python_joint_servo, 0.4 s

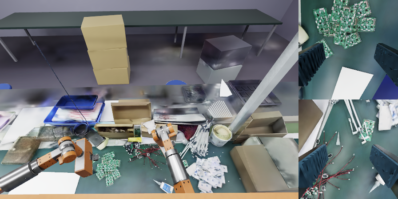R joints 115 -119 -90 -61 -46 85 79, 416 -117 131, 15 -31 -94, -90 -44 0, 61. L joints -96 -61 142 -113 -23 87 19, 341 306 140, 4 -10 -99, -96 -27 -1, 71. Torso joints 359. Base. Camera 60 -1 954, 69 0 -73, -1 -100 0
right.servo_j([2.013, -2.079, -1.578, -1.059, -0.801, 1.489, 1.374])
right.gripper.move(0.061)
left.servo_j([-1.669, -1.071, 2.478, -1.972, -0.409, 1.513, 0.325])
left.gripper.move(0.071)
torso.move(0.359)
base.move(0.000, 0.000, 0.000)

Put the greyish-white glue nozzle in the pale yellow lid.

base.move(0.020, 0.001, 0.000)
